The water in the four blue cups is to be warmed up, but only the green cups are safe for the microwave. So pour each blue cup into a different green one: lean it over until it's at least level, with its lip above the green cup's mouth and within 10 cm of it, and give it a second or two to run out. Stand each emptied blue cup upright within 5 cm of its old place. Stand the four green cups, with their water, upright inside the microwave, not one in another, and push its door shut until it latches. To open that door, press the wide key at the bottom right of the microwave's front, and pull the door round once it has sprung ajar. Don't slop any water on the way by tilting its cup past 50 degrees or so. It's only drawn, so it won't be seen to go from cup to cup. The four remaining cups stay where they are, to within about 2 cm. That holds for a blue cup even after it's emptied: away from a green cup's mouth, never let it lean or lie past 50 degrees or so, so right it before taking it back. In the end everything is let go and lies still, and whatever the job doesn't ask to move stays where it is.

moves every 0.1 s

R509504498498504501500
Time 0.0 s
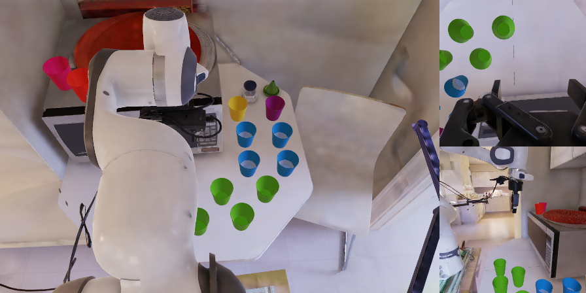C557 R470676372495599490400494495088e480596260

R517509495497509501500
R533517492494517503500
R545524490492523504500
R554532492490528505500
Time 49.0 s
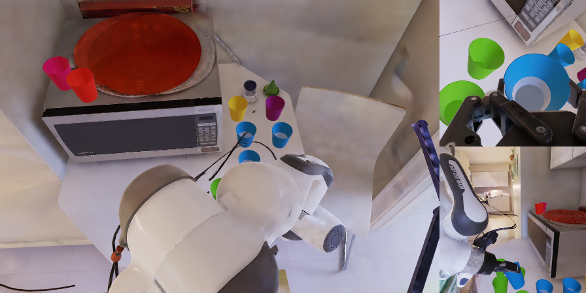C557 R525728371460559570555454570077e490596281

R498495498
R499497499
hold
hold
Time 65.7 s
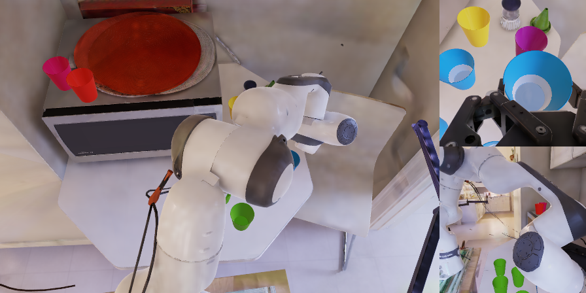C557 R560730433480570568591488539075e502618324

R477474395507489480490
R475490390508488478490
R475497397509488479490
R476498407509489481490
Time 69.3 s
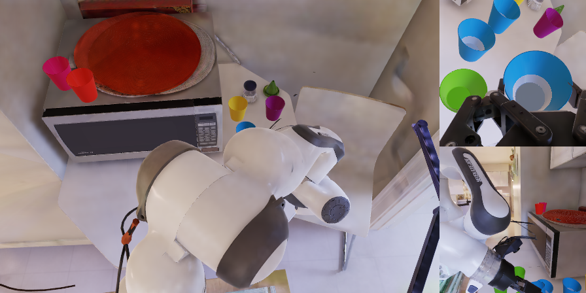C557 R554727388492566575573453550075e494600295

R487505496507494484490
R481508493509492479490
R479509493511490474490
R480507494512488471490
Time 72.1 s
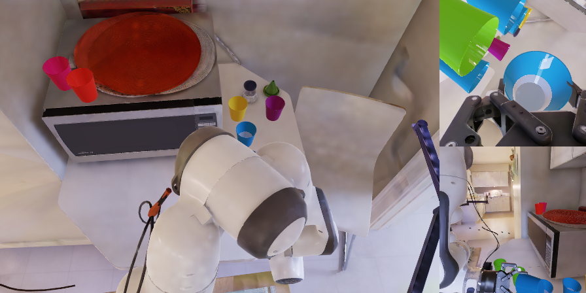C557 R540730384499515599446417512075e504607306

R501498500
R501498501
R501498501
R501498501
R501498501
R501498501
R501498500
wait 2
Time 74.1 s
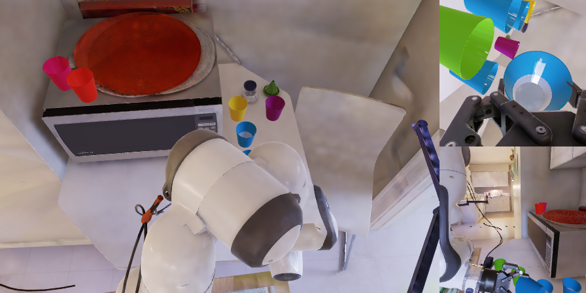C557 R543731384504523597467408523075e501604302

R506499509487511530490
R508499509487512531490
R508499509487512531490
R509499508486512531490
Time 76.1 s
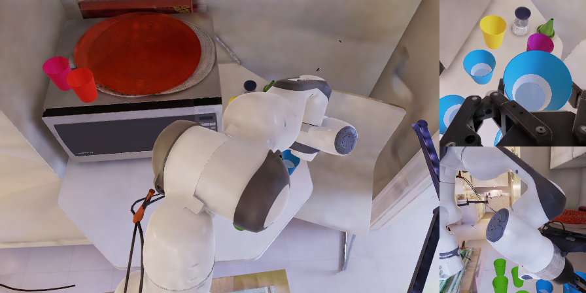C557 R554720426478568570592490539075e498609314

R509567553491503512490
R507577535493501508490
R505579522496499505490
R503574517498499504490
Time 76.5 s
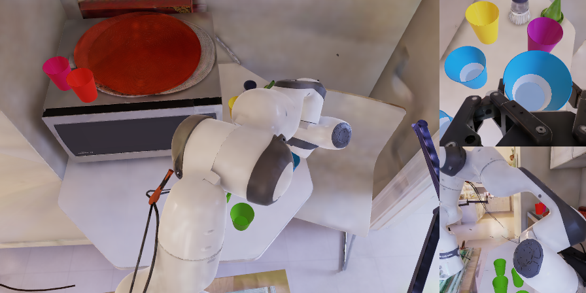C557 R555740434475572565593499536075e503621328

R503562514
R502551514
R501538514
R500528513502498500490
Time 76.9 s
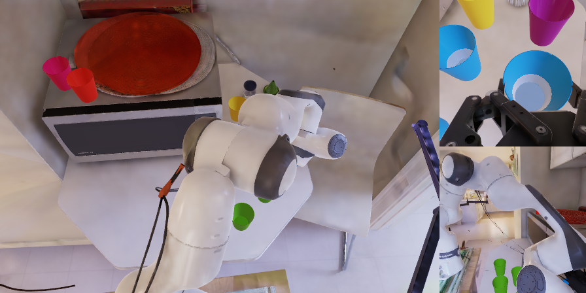C557 R556753434474572564593501536075e506629333

R500519512502498500490
R499513511
R499510510
R499509509
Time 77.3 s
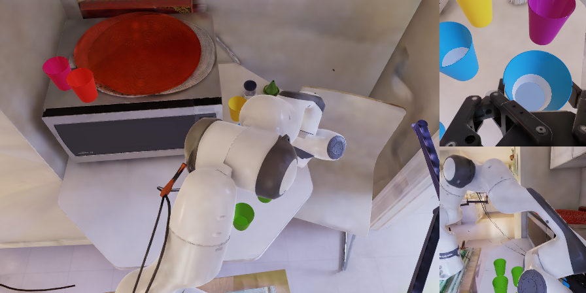C557 R556754435474572565593501536075e507631334

R498510509
R499510507
R499508505
R500505503
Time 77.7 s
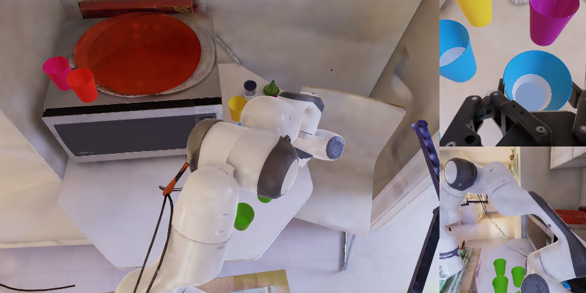C557 R556757437473571565593500537075e508633335

hold
hold
R499500498
R498500498
R498500498
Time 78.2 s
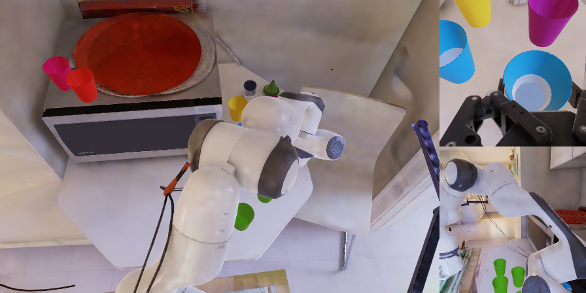C557 R556757438473571565593500538075e508634336

R499500498500500500514
R499500498500500500512
R499500498500500500512
R499500498500500500506
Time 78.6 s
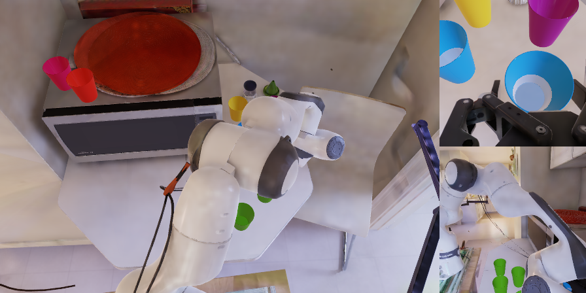C557 R556757438473571565593500538088e508634336

R499500498
R499500498
R499500498
R499500498
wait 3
R504491490
R508485480
R505465473
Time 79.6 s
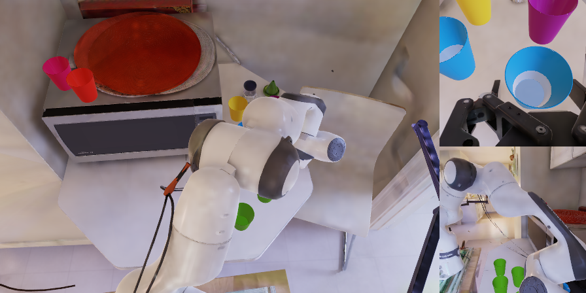C557 R557756435474571566593500537087e508632334

R500446469
R475441461499497500460
R450444453498496500460
R430452445497495501460
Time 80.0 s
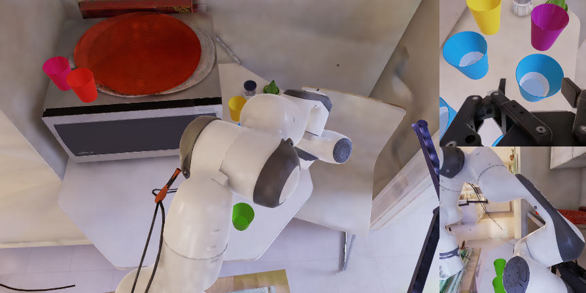C557 R553742428473569567593500538070e504620325

R419459440497495500460
R418463437496495498460
R420464436496496497460
R422464437497496497460
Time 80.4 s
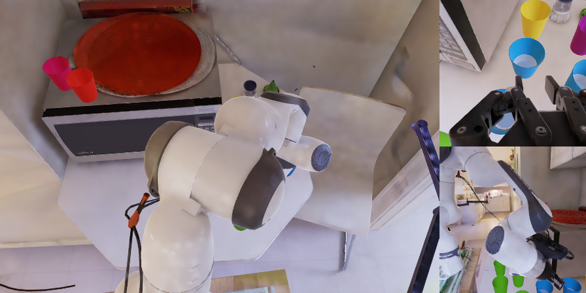C557 R529732413468569564590502543031e494606310

R423463438498496497464
R423481451498496497473
R423498465498496496483
R435527491498497496493
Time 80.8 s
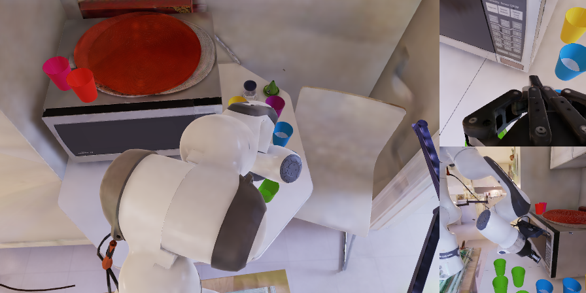C557 R505727401464570562588502548000e486598296

R448551512498498496500
R467566526497498497500
R481575534496499497500
R495573537496500496500
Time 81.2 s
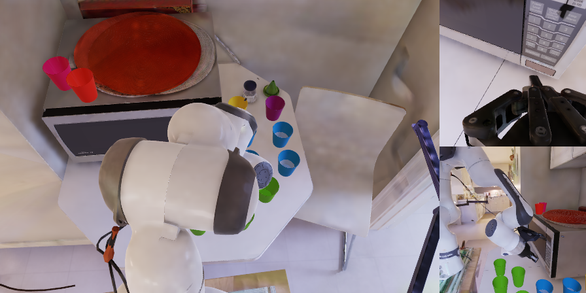C557 R491741404463570561586502551000e484602306

R502567537497500496500
R505556533498500497500
R506545529
R505529522
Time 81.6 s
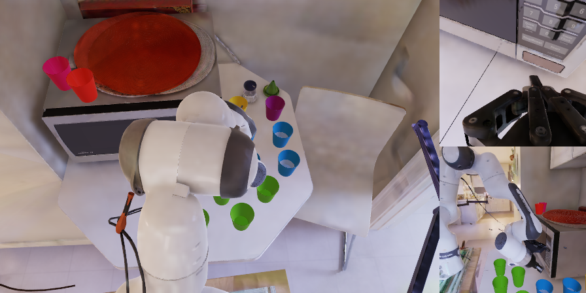C557 R490755410464572560586501551000e486611321

R504517517
R503508513
R503503510
R502502508
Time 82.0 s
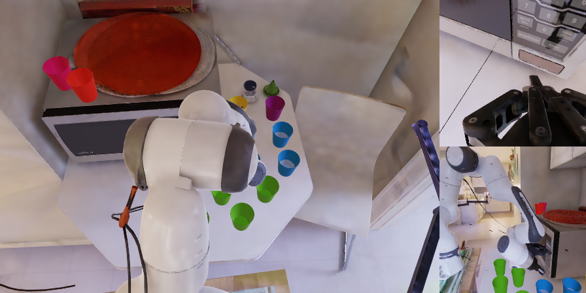C557 R491759413464572560586501551000e486613324

R502503507
R502504506
R502504504
R502504502
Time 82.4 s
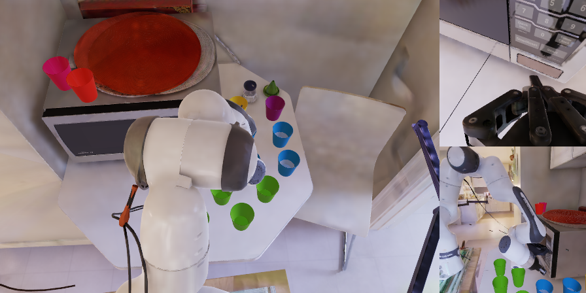C557 R490759414464571560586501551000e486614325

R503503500
R503501499
R502500499
R502499499
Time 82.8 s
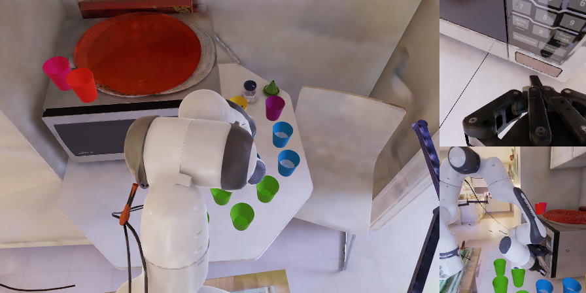C557 R491760414464572560586501551000e486615326

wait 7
R499498500
R499498500
R499498500
R499498500
R499498500
R499498505
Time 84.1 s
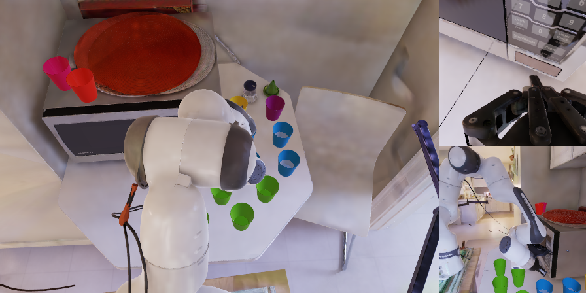C557 R491760414465572560586500551000e486615326

R499498509
R498499514
R498501516
R498503516
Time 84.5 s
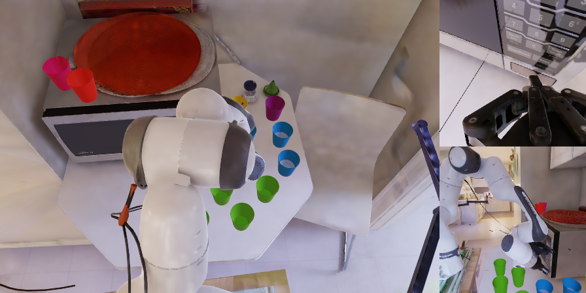C557 R491758418465572561587500550000e485615326

R498506516
R497507519
R497507522
R497507519
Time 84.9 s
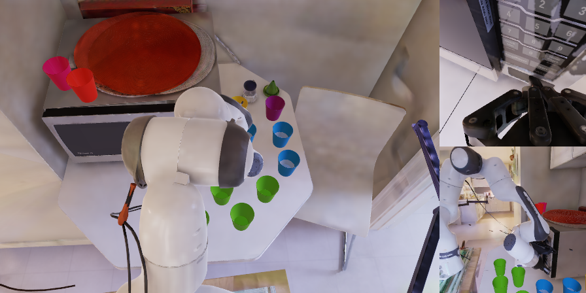C557 R491758420466572560587500549000e485615327

R497505518
R499504505
R500503493
R501498480
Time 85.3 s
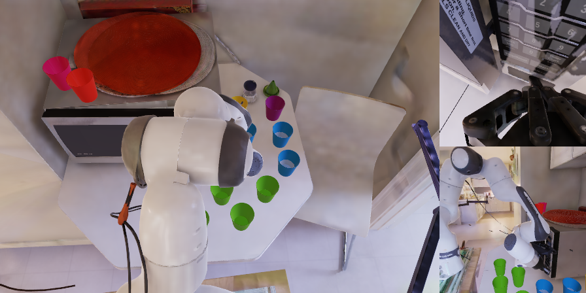C557 R491759420466573560587500549000e485616327

R502493467
R502476466502498500500
R501460469503497500500
R499446472504489497500
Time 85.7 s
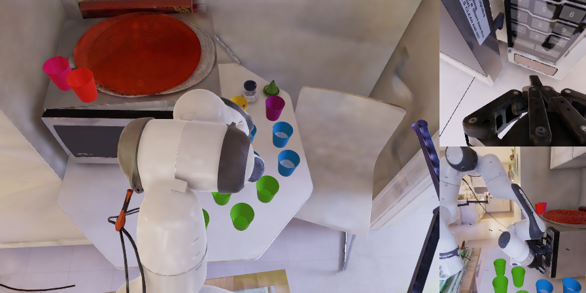C557 R492755413467573559587500549000e484611321

R498439471504480494500
R497438470504473491500
R496440470504470490500
R494444469503468490500
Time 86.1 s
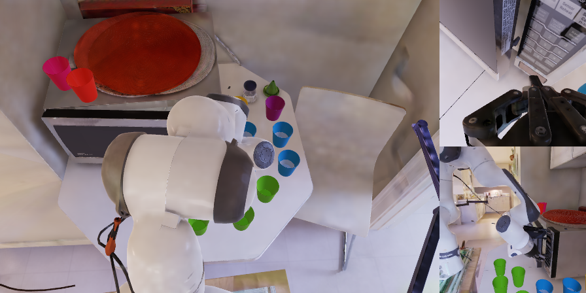C557 R493737408462575553572488569000e484602306

R492447469503467491500
R492450468502466491500
R493452467502465490500
R493453467501465490500
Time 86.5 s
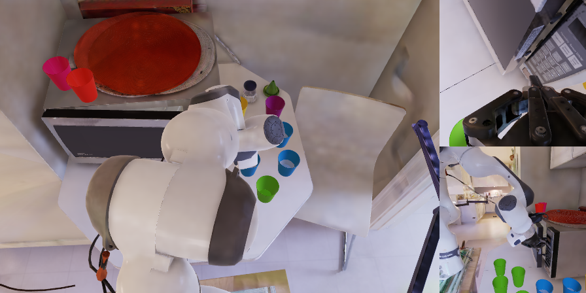C557 R492721404456579542543477587000e483597292

R494454466501466490500
R495455467500466489500
R496455469500466489500
R496457474500465489500
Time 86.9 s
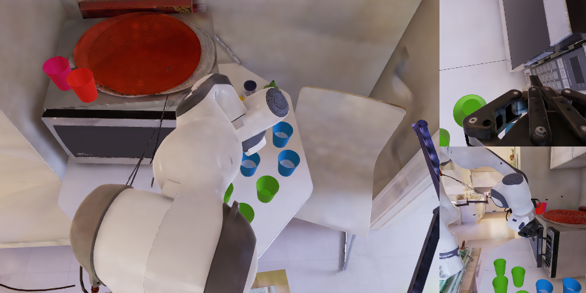C557 R489707398455584530510471595000e482595281

R496459478500465488500
R496466483501464487500
R494471488500464487500
R491478494500463487500
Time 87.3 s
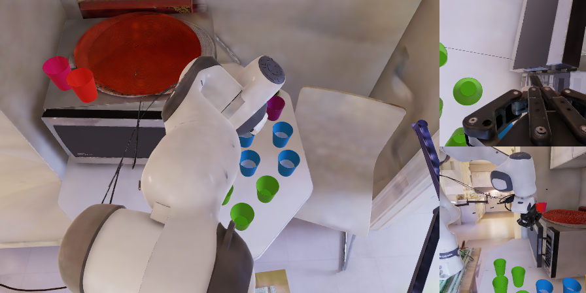C557 R487694395458589520476468592000e481595275

R488483499499463486500
R487489504499463486500
R487494508499463486500
R488498512498463485500
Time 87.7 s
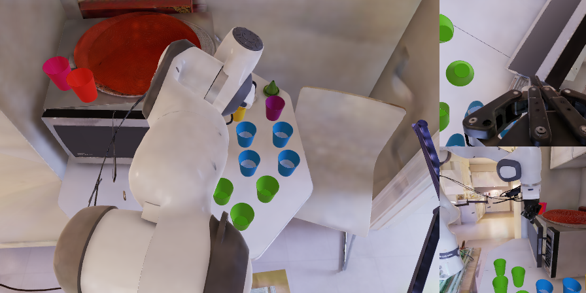C557 R482688397465593512447470579000e480595276

R489501514498463485500
R490501515498463485500
R490500515498463485500
R491499515497463485500
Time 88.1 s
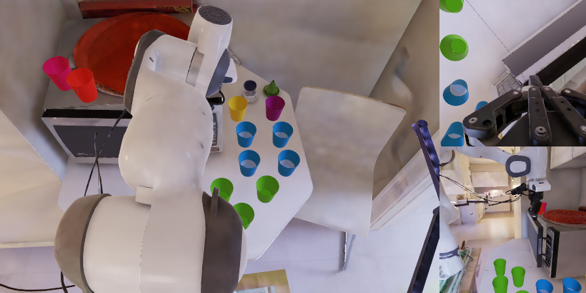C557 R476686403476597506421477556000e479595281

R491498515497463484500
R492498516497463484500
R492498517497464484500
R493503525497468486500
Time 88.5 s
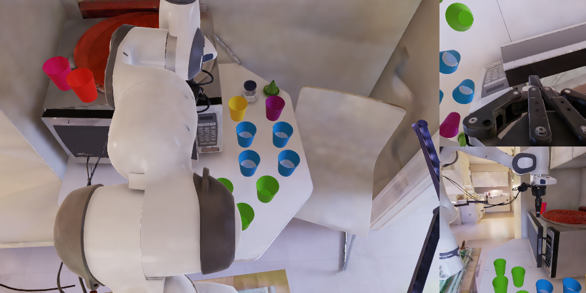C557 R469682409491600504403490522000e477596288

R495508533496472488500
R501514533495481491500
R505518531494487494500
R509517521494492495500
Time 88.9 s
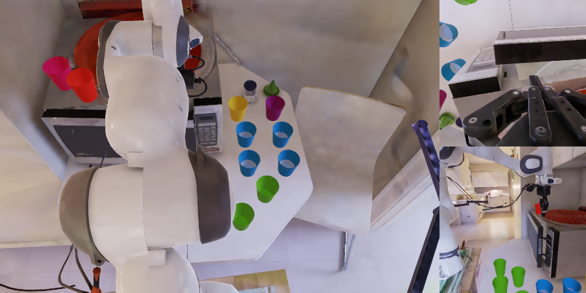C557 R466684418497600505400496506000e476598296

R511513511494494496500
R511508503495495496500
R511506498495496497500
R511505496495496497500
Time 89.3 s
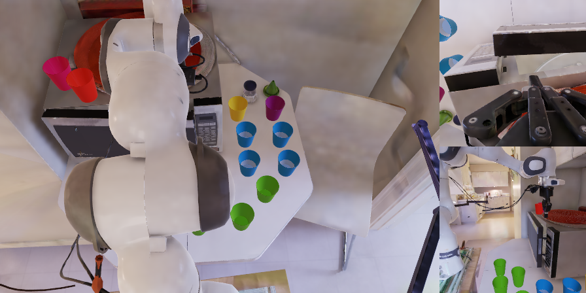C557 R466685421497600504400497505000e476599300

R511506495495496497500
R510506497495497497500
R508505499497498498500
R505503501
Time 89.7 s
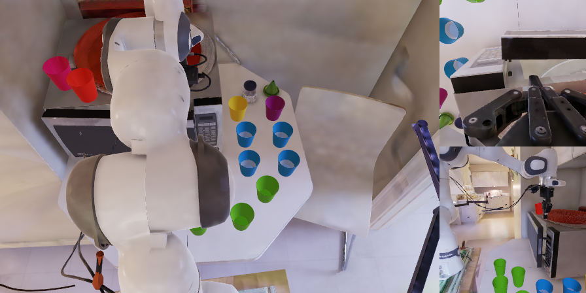C557 R468686420500600500400500502000e476600301

R502501501
hold
R498499499
R498499499
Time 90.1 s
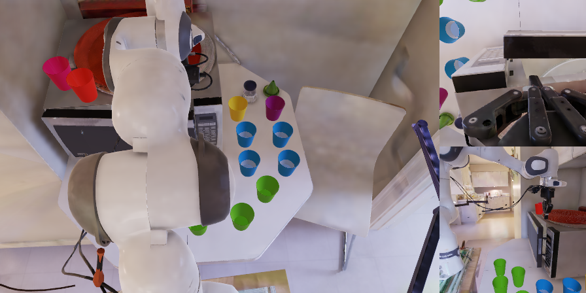C557 R469686420500600500400500501000e476600302

R499499499
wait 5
R500511498
R500523497
R500534496
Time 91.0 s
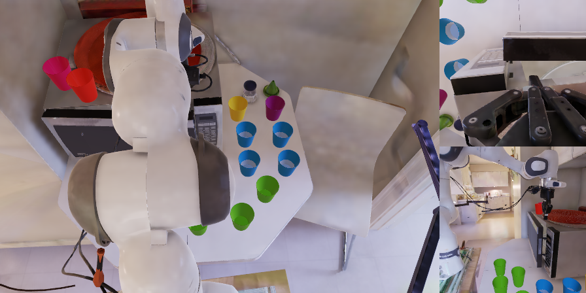C557 R469688419500600499400500501000e476600302

R500541499
R500543501
R500541501
R500530492
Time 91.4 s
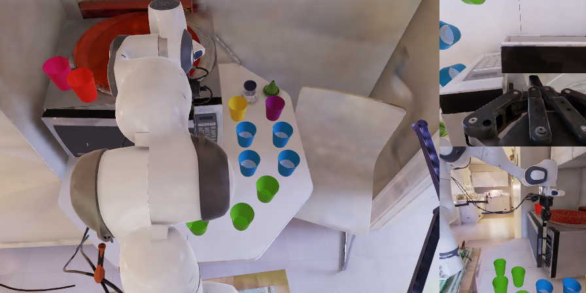C557 R469698418500600498400500501000e476601304

R500518483
R499508470503502500500
R499501458503504500500
R494498439503509500500
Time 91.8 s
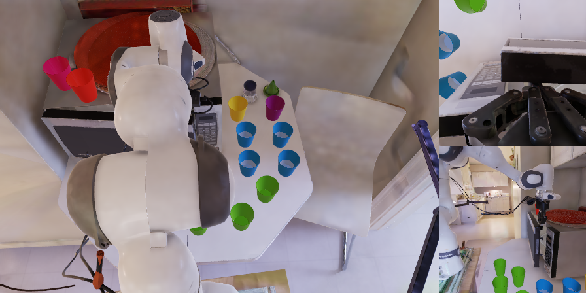C557 R469702411500600496400500502000e476599299

R490497424503513500500
R482498414504517500500
R477499409505519500500
R470501408505520501500
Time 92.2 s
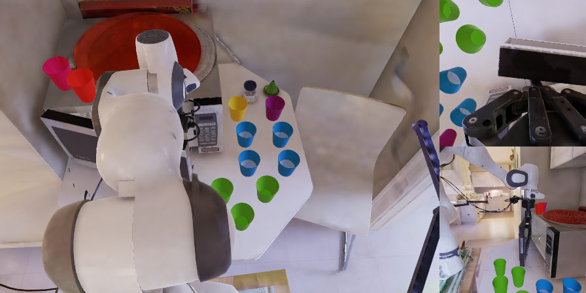C557 R465701390502600495401503516000e476595280

R465502409505520502500
R459502413505521503500
R456502417505521503500
R453502423505521503500
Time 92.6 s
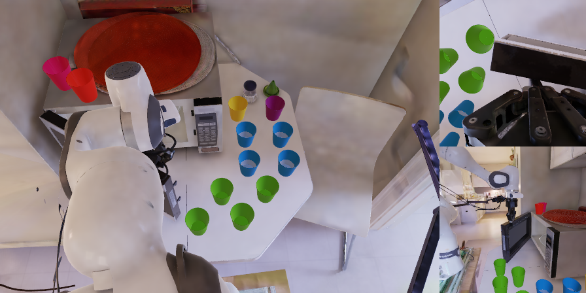C557 R455701369503600497405504531000e475596259

R452501427504520503500
R452501433503520503500
R452501438502519503500
R452501445502518504500
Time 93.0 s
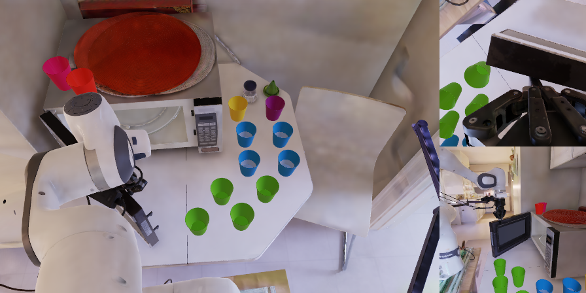C557 R439701348503600499413503549000e476602240

R451501450501517504500
R452501456501517504500
R452501461500516504500
R454501465500515504500
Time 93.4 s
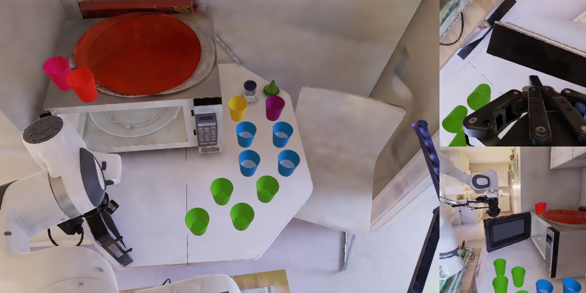C557 R425701336503600501421502561000e478606233

R455501468499514504500
R455499472499514504500
R455498476498513504500
R455497479498512504500
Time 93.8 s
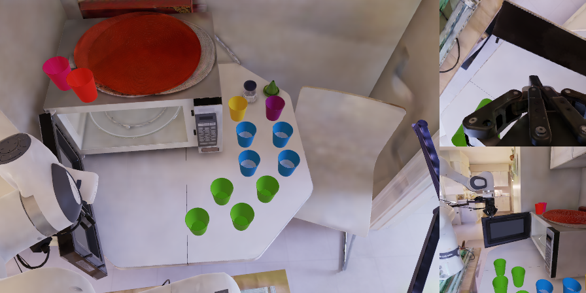C557 R414701329503600503428501570000e477607231

R455497480497512504500
R458498482497511504500
R461498484496510504500
R471498488496507504500
